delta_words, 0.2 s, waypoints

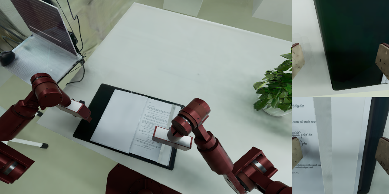R 101 658 110, 1 100 0, 95 0 -31, 74. L -309 650 234, 7 100 -6, 92 -9 -37, 74. Base. Head 0 62. Camera 690, 0 88 47, 100 0 0

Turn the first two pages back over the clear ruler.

R right 0 tipaway 0 L right 3 down 3 tipaway 0 B500500500
